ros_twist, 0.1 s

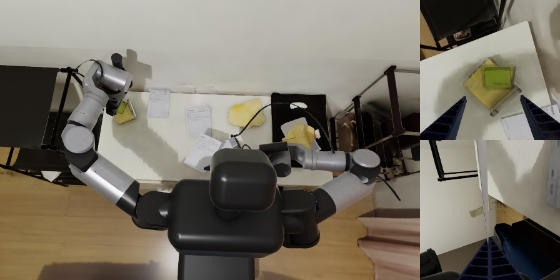R 174 62 128, -1 93 -36, -6 -36 -93, 1. L 442 442 97, 8 24 -97, 95 -32 0, 79. Camera -40 56 1189, 30 0 -96, 3 -100 1

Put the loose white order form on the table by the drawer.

right_twist: {linear: {x: -0.018, y: 0.137, z: -0.023}, angular: {x: -0.21, y: -0.03, z: -0.05}}
right_gripper: {position: 0.000}
left_twist: {linear: {x: 0.000, y: 0.000, z: 0.000}, angular: {x: 0.00, y: 0.00, z: 0.00}}
left_gripper: {position: 0.080}
